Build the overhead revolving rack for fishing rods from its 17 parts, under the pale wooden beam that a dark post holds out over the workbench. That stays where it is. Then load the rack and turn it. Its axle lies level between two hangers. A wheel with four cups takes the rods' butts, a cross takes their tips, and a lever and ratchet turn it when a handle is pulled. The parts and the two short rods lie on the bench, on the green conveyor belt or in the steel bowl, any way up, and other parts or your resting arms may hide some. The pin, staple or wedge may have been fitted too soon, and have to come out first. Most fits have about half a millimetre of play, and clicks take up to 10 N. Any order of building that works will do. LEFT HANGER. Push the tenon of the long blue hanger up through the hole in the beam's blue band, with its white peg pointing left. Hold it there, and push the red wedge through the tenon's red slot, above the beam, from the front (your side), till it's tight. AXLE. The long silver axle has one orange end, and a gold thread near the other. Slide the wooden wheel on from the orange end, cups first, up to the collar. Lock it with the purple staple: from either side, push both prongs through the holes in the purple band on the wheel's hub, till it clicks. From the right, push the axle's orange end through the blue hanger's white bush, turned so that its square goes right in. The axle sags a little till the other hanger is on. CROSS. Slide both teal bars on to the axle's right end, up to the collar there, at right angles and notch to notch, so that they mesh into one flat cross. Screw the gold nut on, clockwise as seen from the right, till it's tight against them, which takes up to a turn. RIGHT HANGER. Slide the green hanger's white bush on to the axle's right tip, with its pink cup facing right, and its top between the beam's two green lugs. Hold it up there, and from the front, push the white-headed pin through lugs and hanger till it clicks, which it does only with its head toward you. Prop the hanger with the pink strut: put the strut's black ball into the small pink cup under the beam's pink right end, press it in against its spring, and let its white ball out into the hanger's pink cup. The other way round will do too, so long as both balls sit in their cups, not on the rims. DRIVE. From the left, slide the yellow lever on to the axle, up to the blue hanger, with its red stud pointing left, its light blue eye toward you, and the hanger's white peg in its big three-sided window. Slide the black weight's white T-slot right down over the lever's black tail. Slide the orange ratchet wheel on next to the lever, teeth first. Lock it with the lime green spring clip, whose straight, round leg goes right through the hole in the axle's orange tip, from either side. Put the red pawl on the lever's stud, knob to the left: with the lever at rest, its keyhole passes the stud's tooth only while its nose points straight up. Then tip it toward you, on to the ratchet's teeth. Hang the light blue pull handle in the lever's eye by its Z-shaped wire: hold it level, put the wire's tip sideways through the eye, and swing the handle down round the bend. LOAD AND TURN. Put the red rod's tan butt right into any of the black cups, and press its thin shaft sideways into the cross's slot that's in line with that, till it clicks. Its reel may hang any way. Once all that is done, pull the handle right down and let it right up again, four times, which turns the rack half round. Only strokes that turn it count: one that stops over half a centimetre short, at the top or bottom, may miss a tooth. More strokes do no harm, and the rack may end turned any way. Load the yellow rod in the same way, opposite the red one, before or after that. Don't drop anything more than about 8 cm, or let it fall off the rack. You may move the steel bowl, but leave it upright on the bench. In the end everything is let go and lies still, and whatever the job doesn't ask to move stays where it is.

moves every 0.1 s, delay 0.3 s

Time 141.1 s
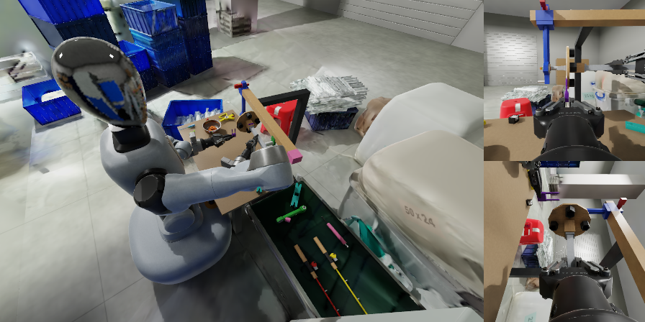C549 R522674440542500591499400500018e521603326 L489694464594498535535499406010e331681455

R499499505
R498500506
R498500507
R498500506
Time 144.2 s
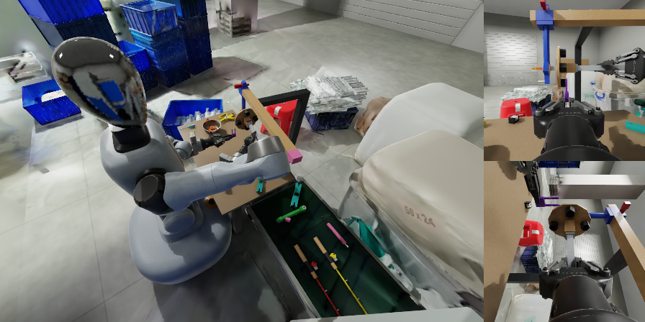C549 R520674447542500591499400500018e521603335 L489694464594498535535499406010e331681455

R498500506
R498500505
R498500505
R498500505
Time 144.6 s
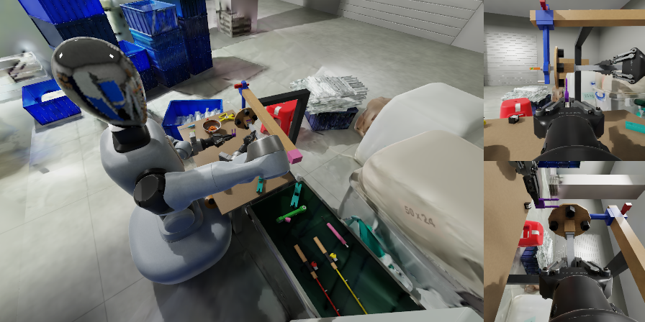C549 R519674448542500591499400500018e520603336 L489694464594498535535499406010e331681455

R498500505
R498500504
R499500503499499500490
R499500503
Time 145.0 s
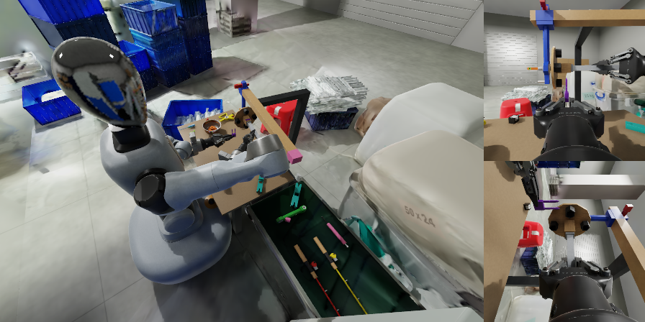C549 R518674451542500591499400500018e520604337 L489694464594498535535499406010e331681455

R499500503
R498501503
R498501504502498501490
R500500500500500500490
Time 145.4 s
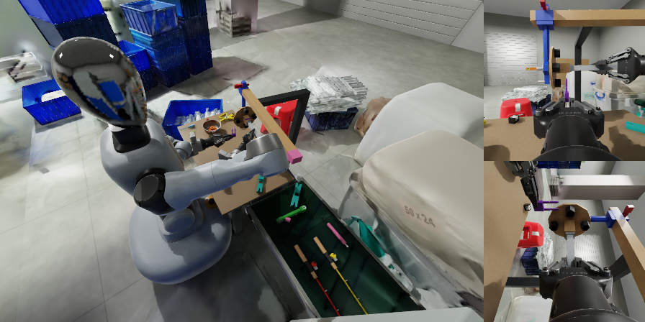C549 R518673452542500591499400501018e520603338 L489694464594498535535499406010e331681455

R500500500500500500490
hold
hold
hold
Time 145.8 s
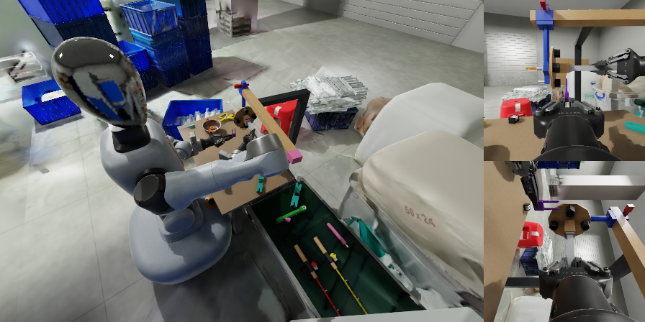C549 R519674452542500591499400500018e520604338 L489694464594498535535499406010e331681455

hold
L505499502
L511499504
L514499505
L514500506
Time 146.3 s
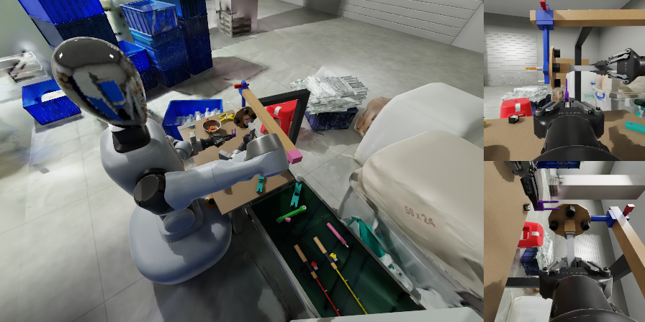C549 R519674452542500591499400500018e520604338 L489694464594499535535499406010e332682455

L514500506
L514500505
L513500505
L512500505
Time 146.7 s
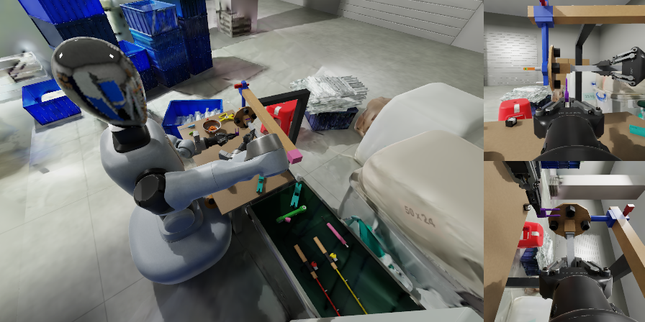C549 R519674452542500591499400500018e520604338 L494693466594498535535499406010e335685455

L511500504
L511500503
L510500503
L507500503
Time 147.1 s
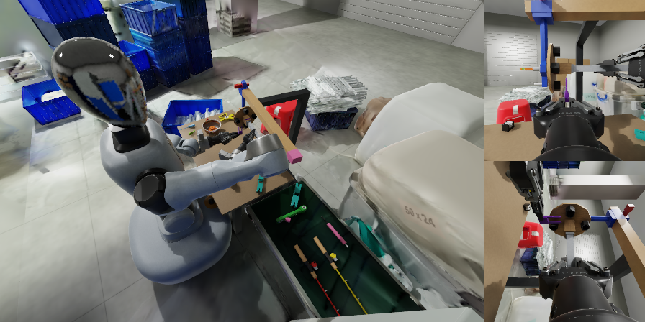C549 R519674452542500591499400500018e520604338 L499693468593498535535499406010e340689455

L506501502
L507501502500500501491
L507501502
L506500502
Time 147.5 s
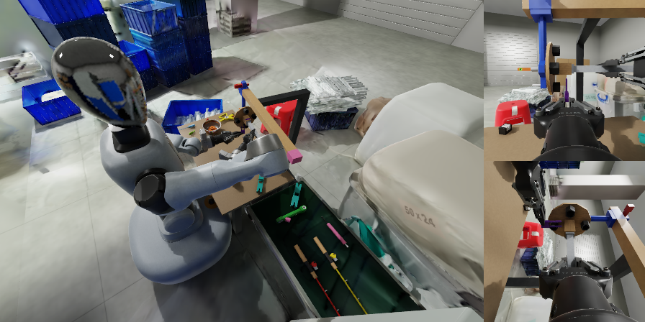C549 R519674452542500591499400500018e520604338 L502693470593498535535499407010e343691455

L505501501
L505501501
L505501501
L505501502
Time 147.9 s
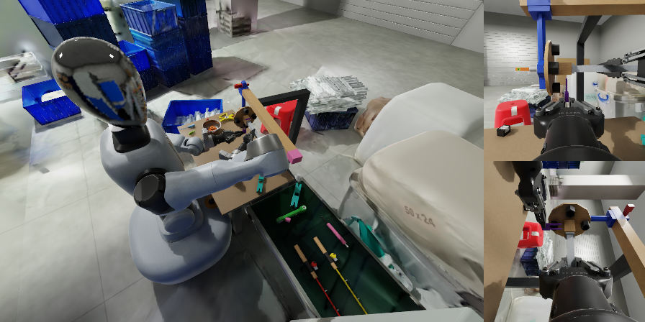C549 R519674452542500591499400500018e520604338 L505693470593499536536499407010e345693456

L505501502
L505501502
L505501501
L506501501
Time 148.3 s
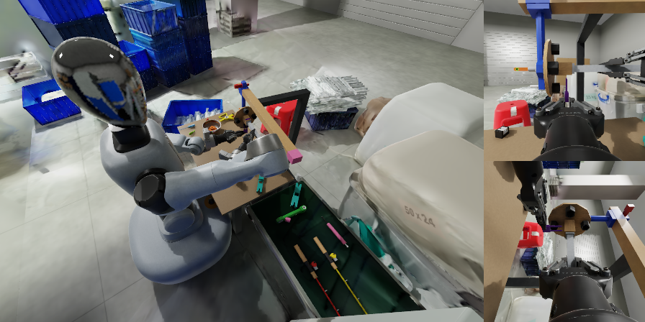C549 R519674452542500591499400500018e520604338 L506693471593499536536499407010e347694456

L506501501
L505501502
L502501501
hold
